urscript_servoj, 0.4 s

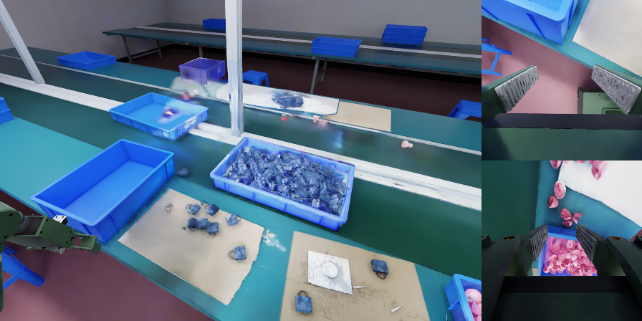R joints 140 -25 95 59 52 -130 -109, 261 -820 138, 2 22 -97, -99 16 2, 49. L joints -110 -85 109 -140 -5 139 -24, 454 441 104, 33 2 -94, 1 -100 -1, 85. Torso joints 74. Base. Camera 109 2 679, 79 1 -61, 1 -100 0
servoj([2.4438, -0.4440, 1.6637, 1.0322, 0.9087, -2.2732, -1.9009]) # right
rq_move(108) # right
servoj([-1.9151, -1.4900, 1.9099, -2.4421, -0.0949, 2.4231, -0.4151]) # left
rq_move(0) # left
set_torso([0.074])
set_base([0.000, 0.000, 0.0000])

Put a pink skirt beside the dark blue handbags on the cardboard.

servoj([2.0901, -0.4564, 1.7472, 1.1474, 0.8880, -2.0080, -1.5721]) # right
rq_move(109) # right
set_base([0.000, 0.000, -0.0004])
